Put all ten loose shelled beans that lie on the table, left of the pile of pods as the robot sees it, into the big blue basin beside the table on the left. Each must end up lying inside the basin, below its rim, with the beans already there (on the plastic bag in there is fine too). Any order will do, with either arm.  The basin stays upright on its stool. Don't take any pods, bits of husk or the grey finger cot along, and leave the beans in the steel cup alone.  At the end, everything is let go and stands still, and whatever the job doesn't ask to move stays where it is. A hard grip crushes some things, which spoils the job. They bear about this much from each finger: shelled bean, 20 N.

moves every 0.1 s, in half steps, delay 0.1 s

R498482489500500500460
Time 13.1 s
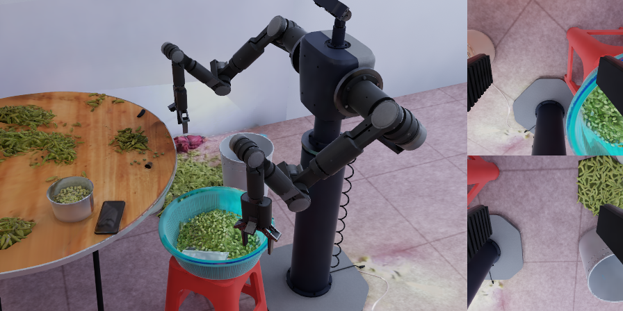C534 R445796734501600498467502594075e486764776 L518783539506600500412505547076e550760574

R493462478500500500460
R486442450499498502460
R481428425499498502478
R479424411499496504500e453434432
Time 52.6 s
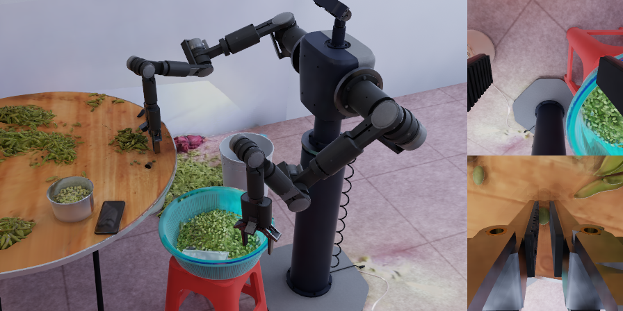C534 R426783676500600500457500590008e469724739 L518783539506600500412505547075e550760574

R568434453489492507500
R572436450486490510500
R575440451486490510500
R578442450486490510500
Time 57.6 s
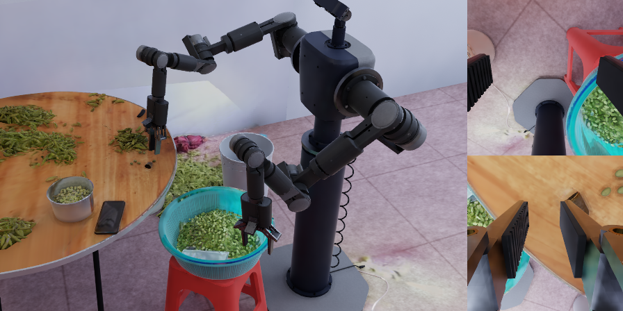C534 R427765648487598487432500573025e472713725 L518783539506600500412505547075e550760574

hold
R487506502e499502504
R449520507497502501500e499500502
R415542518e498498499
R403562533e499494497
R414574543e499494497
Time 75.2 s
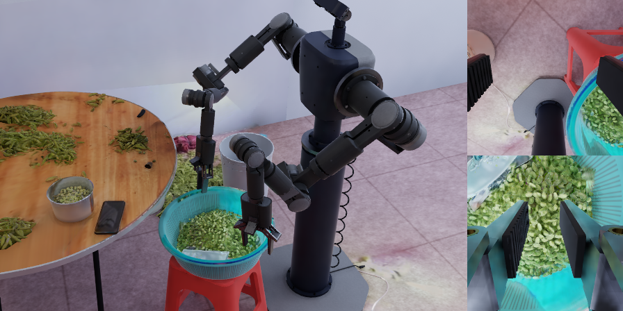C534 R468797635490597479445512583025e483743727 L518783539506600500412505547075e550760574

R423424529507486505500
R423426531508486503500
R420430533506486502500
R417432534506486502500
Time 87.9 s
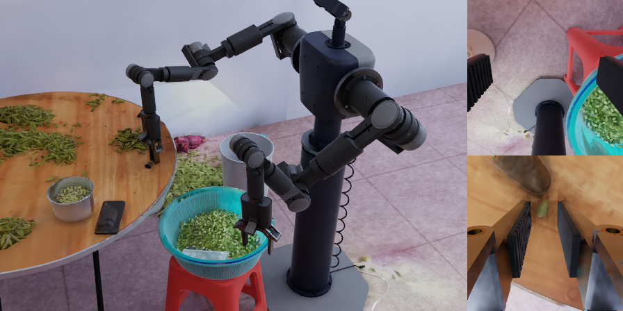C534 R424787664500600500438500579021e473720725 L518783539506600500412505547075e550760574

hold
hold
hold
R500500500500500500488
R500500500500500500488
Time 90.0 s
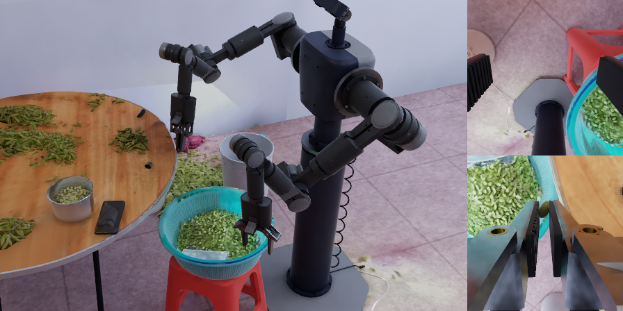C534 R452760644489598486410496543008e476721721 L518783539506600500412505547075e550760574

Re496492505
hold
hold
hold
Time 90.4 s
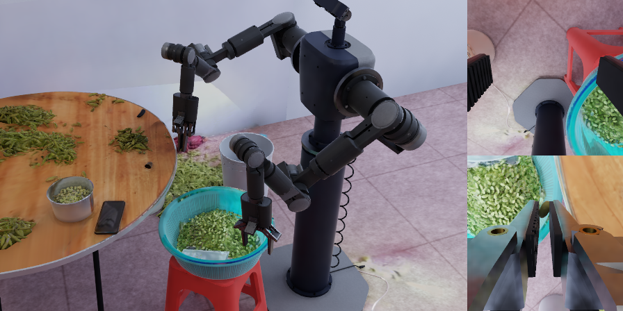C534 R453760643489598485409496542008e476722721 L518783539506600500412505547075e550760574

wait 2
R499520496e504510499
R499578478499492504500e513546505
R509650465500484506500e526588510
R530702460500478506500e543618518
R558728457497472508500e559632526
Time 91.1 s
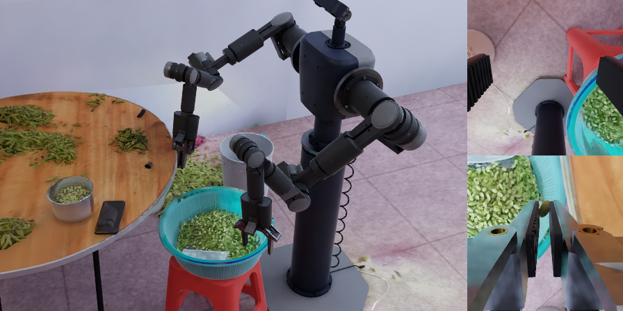C534 R452782638485597483407492535008e480733723 L518783539506600500412505547075e550760574

R586726463495468507500e570632530
R604700472494468504500e574616531
R603656480495474502500e565588526
R574594491498484499500e543552516
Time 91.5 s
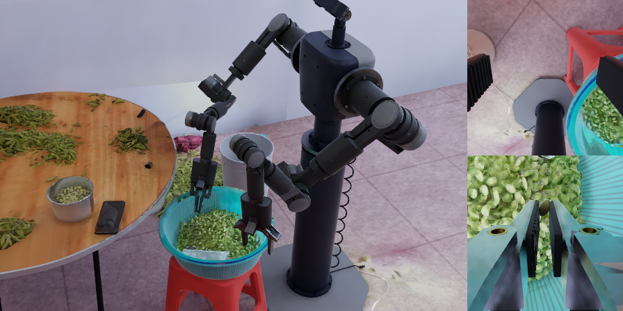C534 R468825629484595475402487514008e492757729 L518783539506600500412505547075e550760574

R532536499501494498500e519520505
R509508499
hold
hold
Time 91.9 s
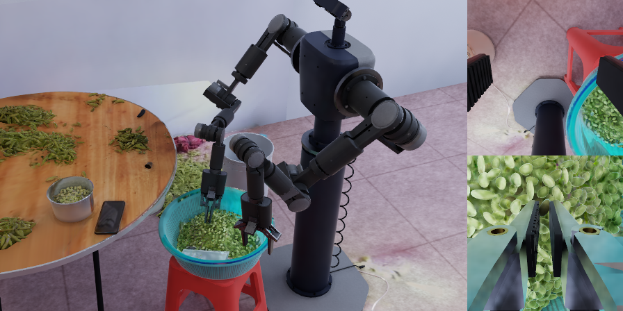C534 R475832628485595474401487510008e497763730 L518783539506600500412505547075e550760574

hold
hold
R500500500500500500517
R500498500500500500517
R499480502500500500512
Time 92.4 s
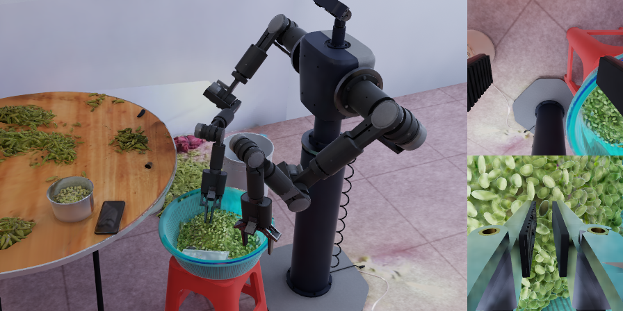C534 R475832628485595474401487509017e497762730 L518783539506600500412505547075e550760574

R497460501
R488430504502494501500
R482406508504486501500
R471400515506480500500
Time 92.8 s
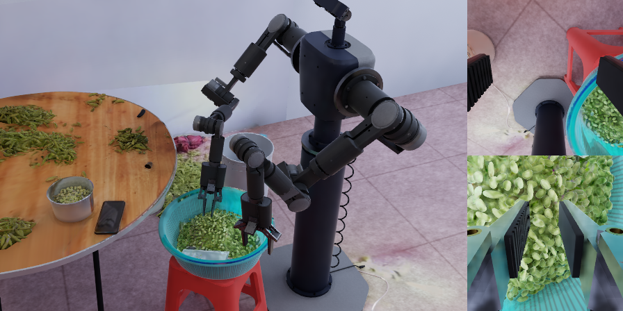C534 R475822629487596475401488505023e494758729 L518783539506600500412505547075e550760574

R463402520509474499500
R454406526508474501500
R448408532510474502500
R442414536510474502500e449420505
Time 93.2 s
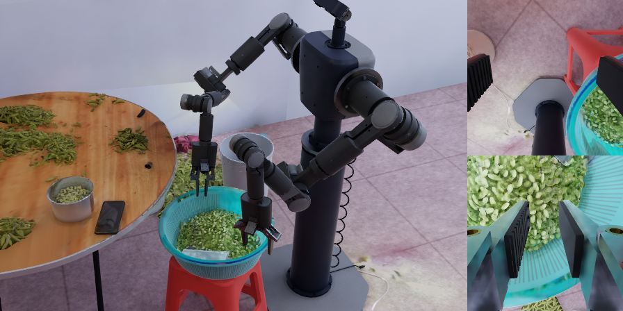C534 R468802634492597479402489483023e484746728 L518783539506600500412505547075e550760574

R439416537508474501500e455420507
R434422546511474500500
R434424546511476500500
R434428546511476500500
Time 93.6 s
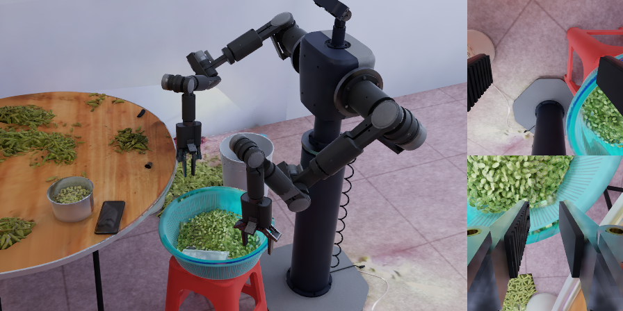C534 R456785643497599486408492461023e476730728 L518783539506600500412505547075e550760574

R432430547511474500500
R431434549511474500500
R430436551510476502500
R439446544510474502500
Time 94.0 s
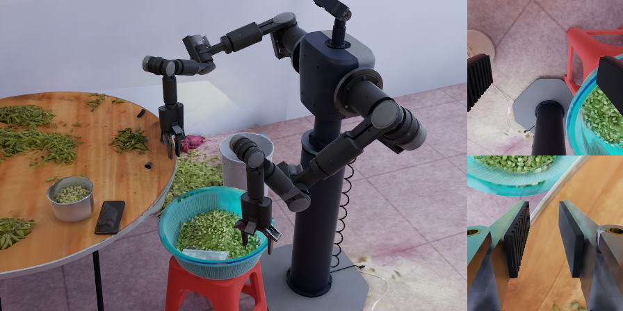C534 R442772654500600494419496441023e471715729 L518783539506600500412505547075e550760574

R448456536511474500500
R474474518506488500500
R495490502
hold
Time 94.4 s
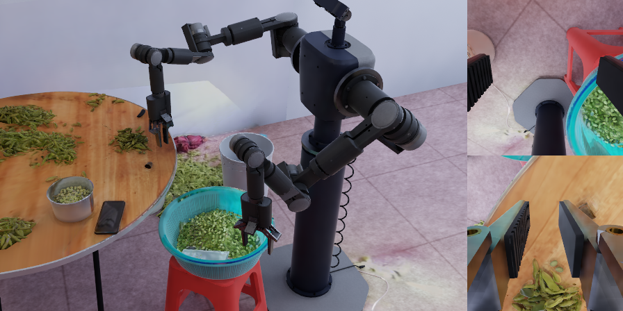C534 R433765661500600500428500431023e470705728 L518783539506600500412505547075e550760574

hold
R469518514498502499500e498508506
R405568555e493530519
R373612598e491546531
R410602595501504496500e492542529
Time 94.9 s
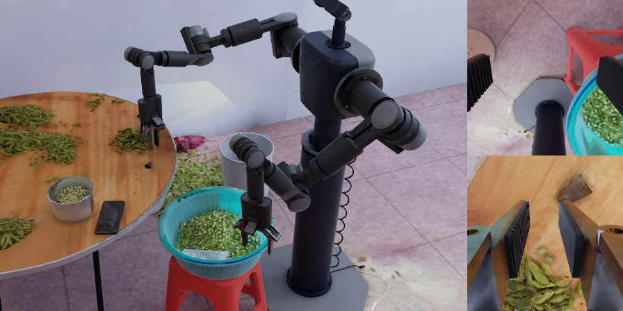C534 R420774667499600499429499429023e469708729 L518783539506600500412505547075e550760574

R470548548e497520514
R497510509
hold
hold
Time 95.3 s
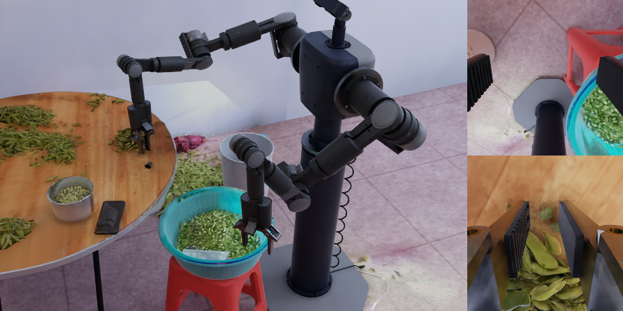C534 R412784678501600500427501431023e468713733 L518783539506600500412505547075e550760574

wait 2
R500502500
R500504500
R502504501
R502504501
R500506500
R500506500
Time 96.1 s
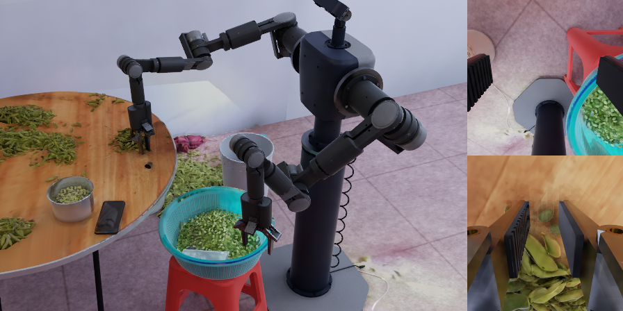C534 R412785677501600500427501431023e468713733 L518783539506600500412505547075e550760574

R500506500
R500506500
R503504499
R502506501
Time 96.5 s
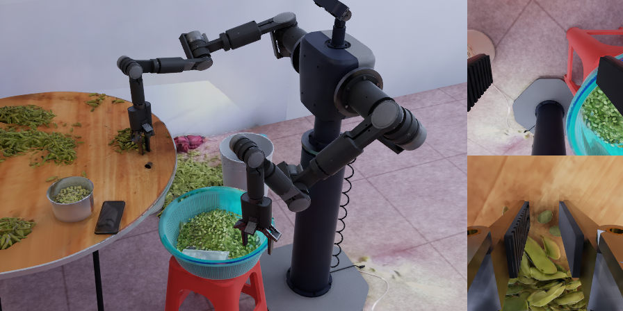C534 R412786677501600500427501431023e468714733 L518783539506600500412505547075e550760574

R500506500
R500506500
R500506500
R500506500
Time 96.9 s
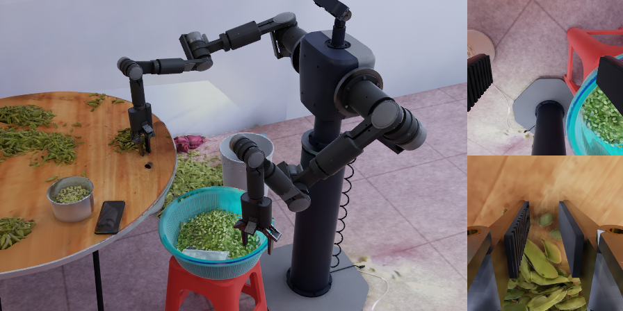C534 R413787677501600500428501431023e469714733 L518783539506600500412505547075e550760574

R500504500
R500500500
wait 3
R500500500500500500487
R500498500500500500487
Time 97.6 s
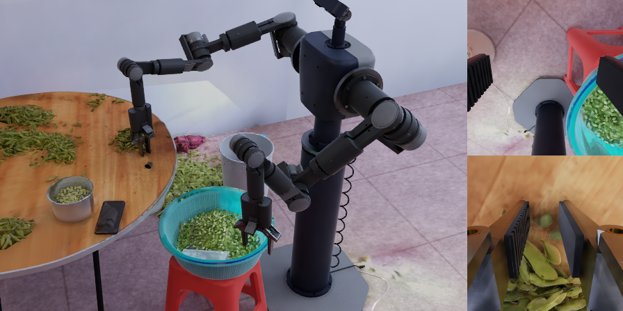C534 R413787677501600500428500431021e469714733 L518783539506600500412505547075e550760574

R500498500500500500491
hold
R500490500
R500480500
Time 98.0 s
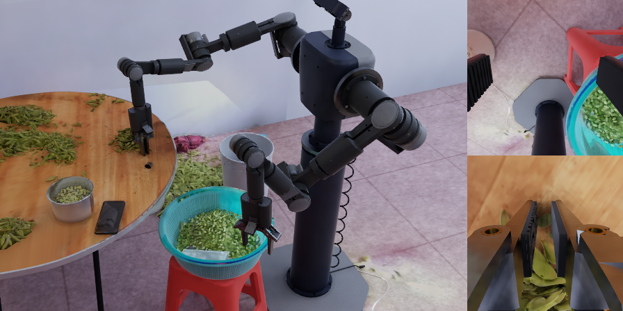C534 R412787677501600500428500431011e469714733 L518783539506600500412505547075e550760574

R523462489
R549450477
R562446471497506501500
R569446468493512502500
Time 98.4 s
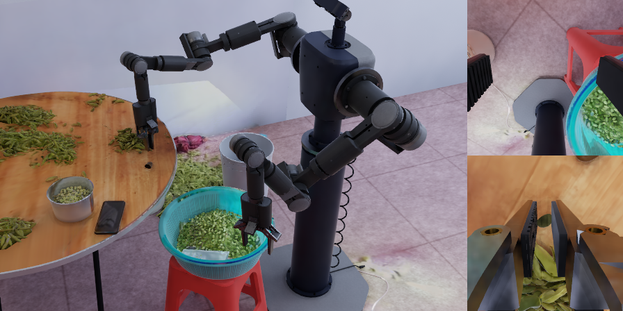C534 R420778674501600499426500433011e469715734 L518783539506600500412505547075e550760574

R573446465488520504500
R574448465486528503500
R574450465486528503500
R574448465486528503500
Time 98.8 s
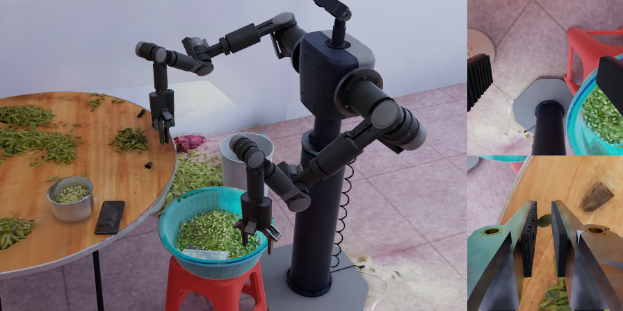C534 R436766666498600491415494448011e469721735 L518783539506600500412505547075e550760574

R564456470486528503500
R555464473484528503500
R530482483490516503500
R508498495
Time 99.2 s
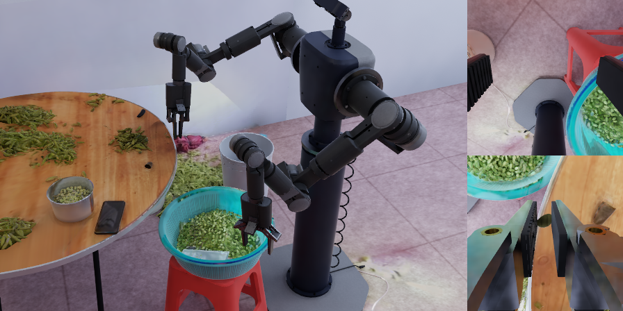C534 R448757661493598482406488469011e471726734 L518783539506600500412505547075e550760574

hold
hold
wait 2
R501518492e505508498
R507570470501508498500e517538494
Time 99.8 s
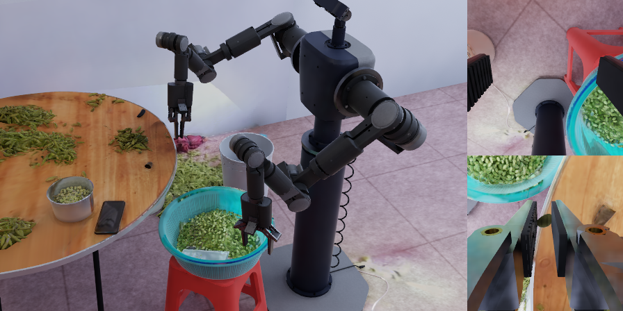C534 R449758660493598482406487469011e473729733 L518783539506600500412505547075e550760574

R521634448501514498500e536572488
R544684433500514500500e556600486
R570712425500514500500e572612488
R598718425498512499500e585614489
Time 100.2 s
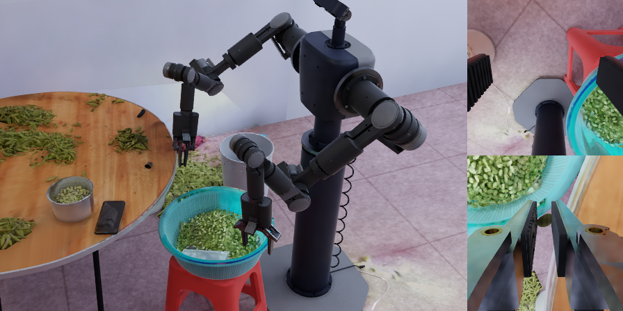C534 R453787648489598481403485480011e481743732 L518783539506600500412505547075e550760574

R616702432494508498500e592606493
R624670441492504497500e588590498
R610626455492502497500e572566501
R575574474e547538500
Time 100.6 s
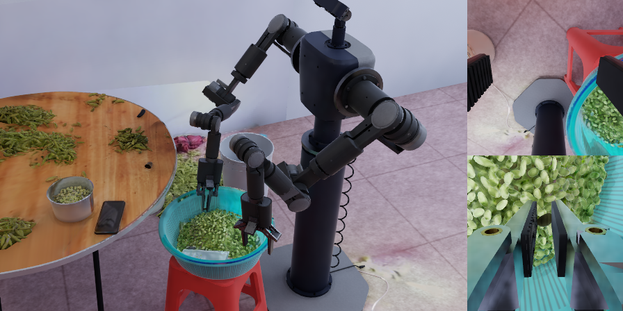C534 R475826633487596477402484488011e497763730 L518783539506600500412505547075e550760574

R532528493e519516501
R509506499
hold
hold
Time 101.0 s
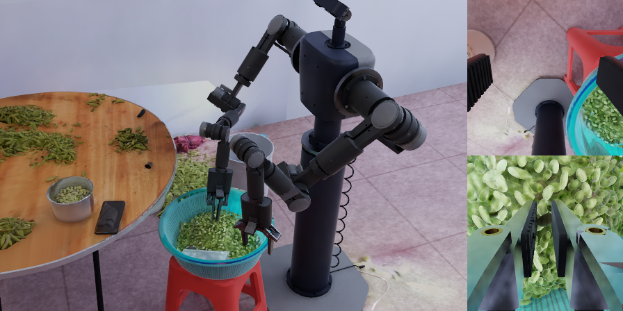C534 R481832631488596476402484488011e502767730 L518783539506600500412505547075e550760574

hold
R500500500500500500515
R500498500500500500515
R500478500500500500511
R497460501
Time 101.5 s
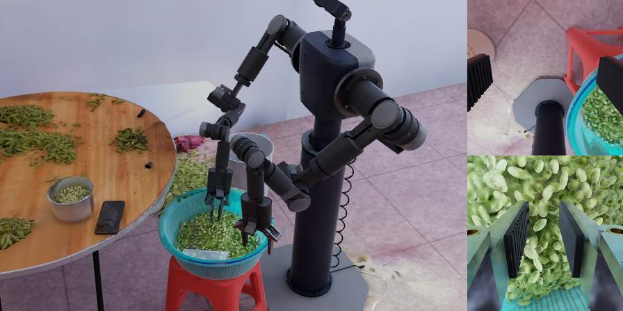C534 R481832631488596476402485488024e502766730 L518783539506600500412505547075e550760574

R485428505500498500500
R474402512503496499500
R460396517504494499500e444442490
R451400523507494498500e441434491
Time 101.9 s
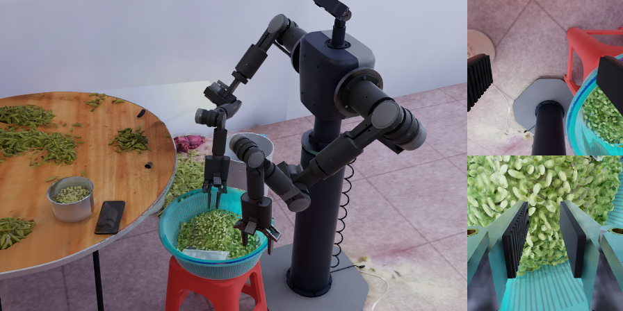C534 R479816633490597478402487486024e496760728 L518783539506600500412505547075e550760574

R440406531507494498500
R435410532507494498500
R431416537507496498500
R429418536507496498500
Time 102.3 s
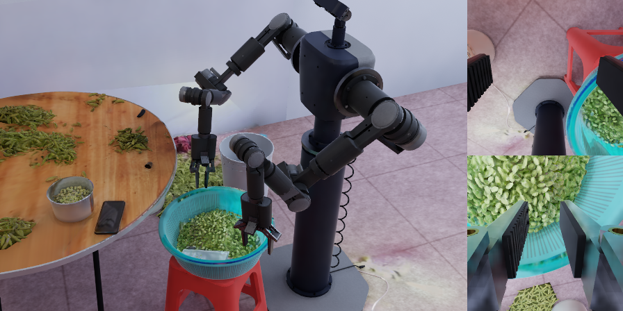C534 R468796640493598483403490479025e485747726 L518783539506600500412505547075e550760574

R425422541507494498500
R425424543507494498500
R424428545508496496500
R422430544508496496500
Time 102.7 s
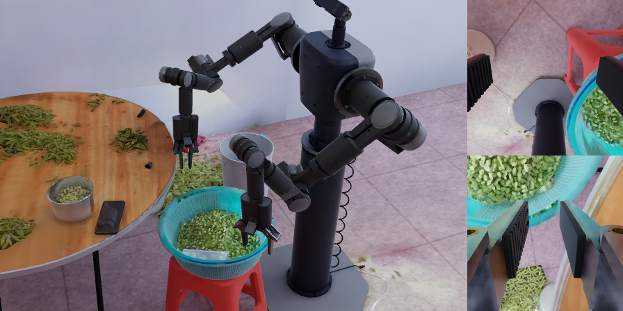C534 R453781649496599489404494474025e477733727 L518783539506600500412505547075e550760574

R421430546507496498500
R421432548508496496500
R432444541508496496500
R443452534508496496500
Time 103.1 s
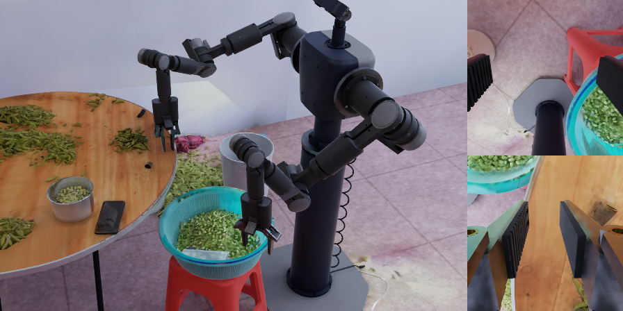C534 R437768658500600495405498469025e472717727 L518783539506600500412505547075e550760574

R470472519
R493488502
R501500498
hold
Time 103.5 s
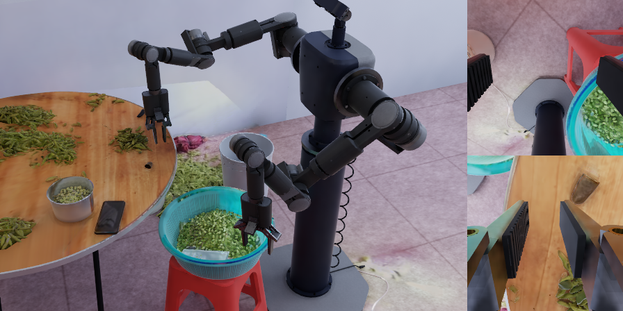C534 R431764663502600498405501468025e471709727 L518783539506600500412505547075e550760574

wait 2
R481510506e499502504
R440534519497502501500e498502506
R406566540e495502509
R400588564e494502511
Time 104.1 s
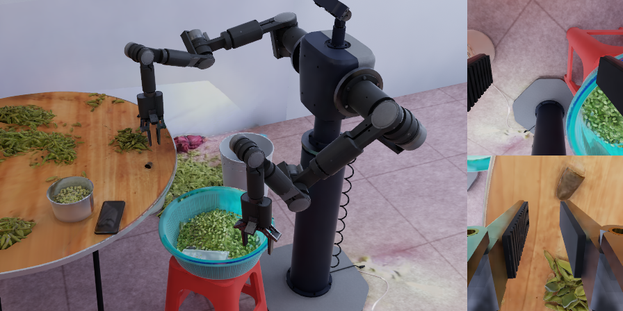C534 R422769665500600497406499467025e471709727 L518783539506600500412505547075e550760574

R423590572503502497500e495502509
R458564551e496500505
R489524519e499500504
R500504506
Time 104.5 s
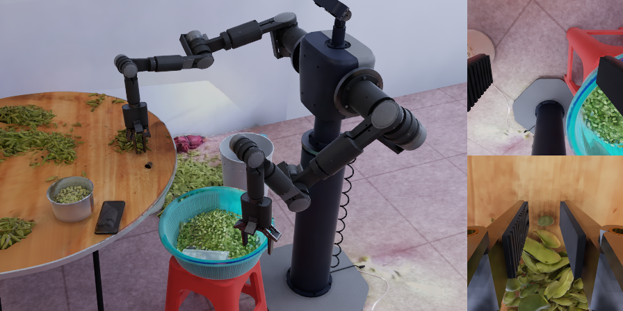C534 R408785677502600499405501468025e470709728 L518783539506600500412505547075e550760574

hold
hold
hold
hold
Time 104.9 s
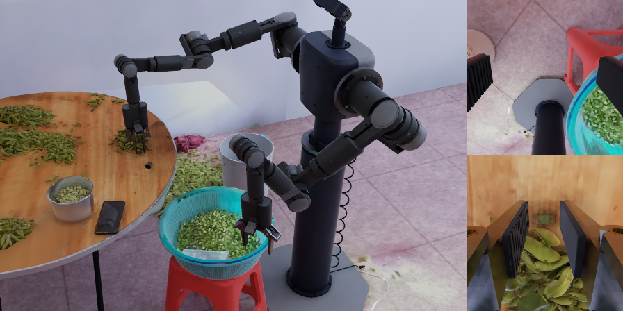C534 R408785677501600498405501468025e470709729 L518783539506600500412505547075e550760574

R500502500
R499504502
R499504504
R499504504
R499504502
R502504501
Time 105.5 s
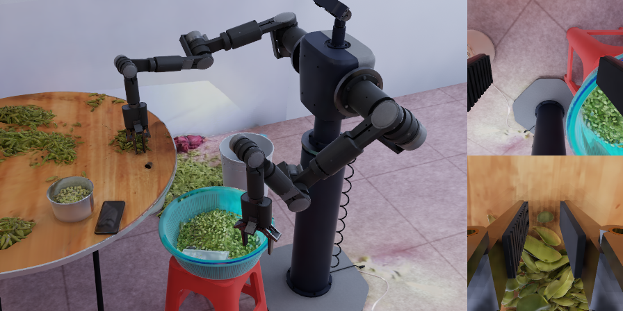C534 R408785678502600498405501468025e469710729 L518783539506600500412505547075e550760574

R500504500
R500506500
R500504500
R500504500
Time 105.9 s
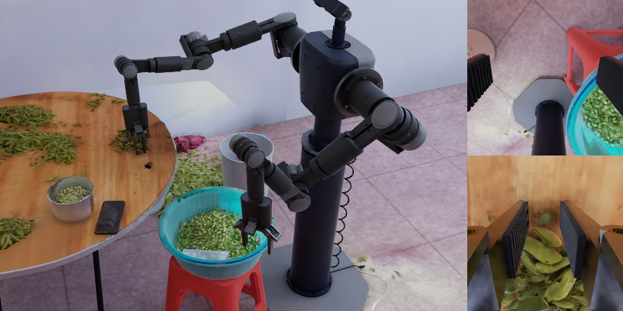C534 R408786677501600498405501468025e469711729 L518783539506600500412505547075e550760574

R500504500
R500506500
R500506500
R502506501
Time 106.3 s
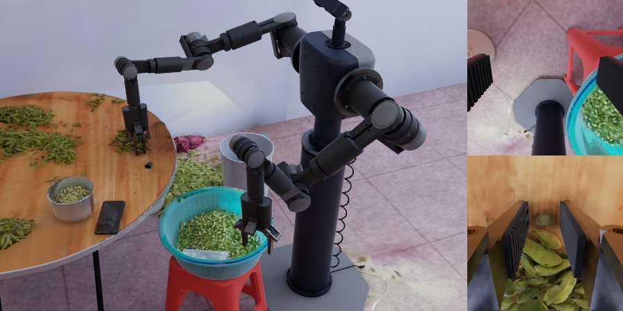C534 R408787677501600498405501468025e469711729 L518783539506600500412505547075e550760574

hold
R500500500
R500500500
hold
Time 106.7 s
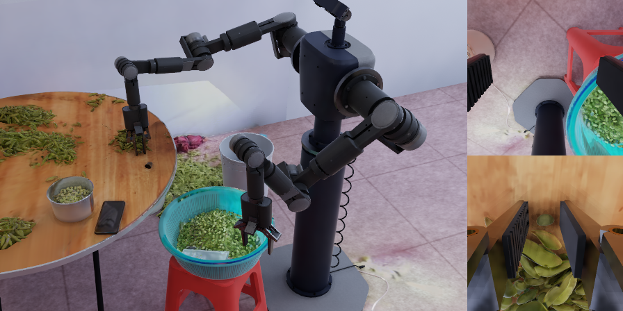C534 R408787677501600498405500468025e469712730 L518783539506600500412505547075e550760574

hold
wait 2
R500500500500500500486
R500498500500500500486
R500500500500500500491
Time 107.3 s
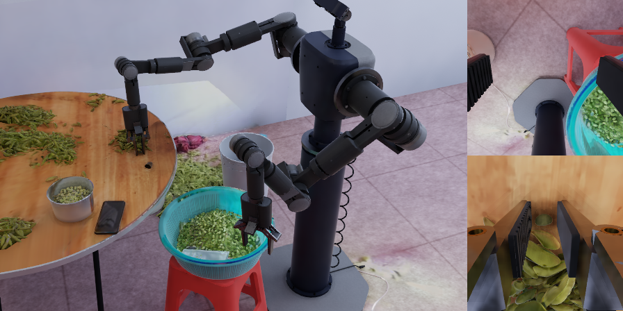C534 R408787677501600498405500468016e469712730 L518783539506600500412505547075e550760574

hold
R508486495
R514472490
R533454474497500501500
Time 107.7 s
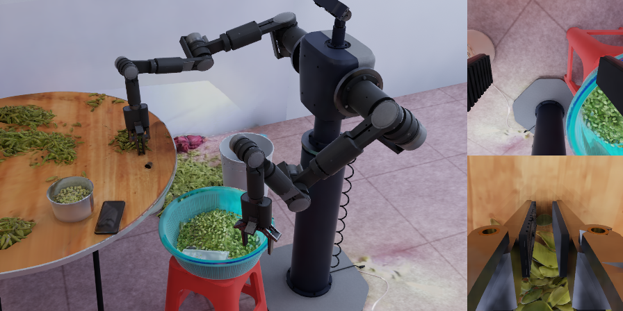C534 R409786677502600498405501468013e469713730 L518783539506600500412505547075e550760574

R554438458495502502500
R560440454493504506500
R562444452491504507500
R563446451490504505500
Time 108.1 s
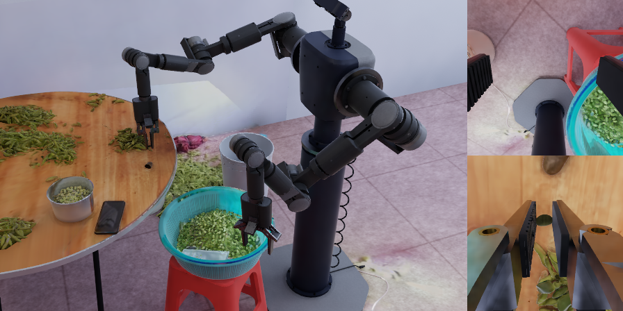C534 R421773668499600494404498472013e470717730 L518783539506600500412505547075e550760574

R565446451490504505500
R565444449489504507500
R566446447489504507500
R569446446490504505500
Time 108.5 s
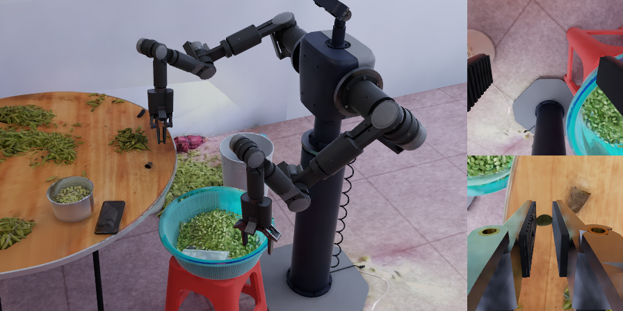C534 R434762659495599487403492477013e472721728 L518783539506600500412505547075e550760574

R569446446490504505500
R560454454490504505500
R550462461490504505500
R527480478492502504500
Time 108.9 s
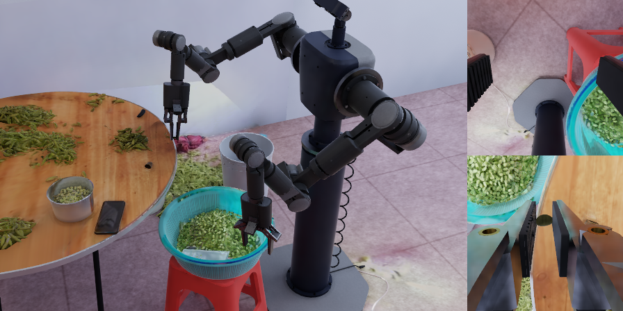C534 R447751649491598480402487482013e475722723 L518783539506600500412505547075e550760574

R507494494
hold
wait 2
R498518493e503510499
R497574478501504503500e514542503
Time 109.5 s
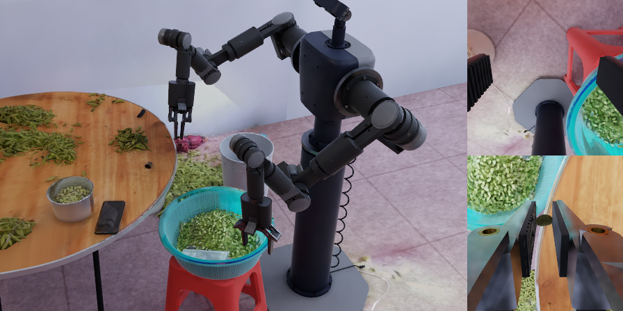C534 R450750646490597477403486482013e477724721 L518783539506600500412505547075e550760574

R506644460501508503500e527580508
R525700449501510503500e544610514
R551732448499508504500e561626520
R584742450497502503500e574630525
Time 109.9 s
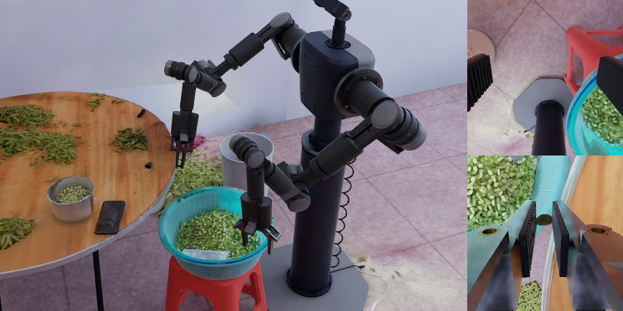C534 R451782637484596477402481490013e483740724 L518783539506600500412505547075e550760574

R613728458496498499500e581620528
R626692465492494497500e580600527
R616644474492494497500e568576525
R581588489497496497500e544544514
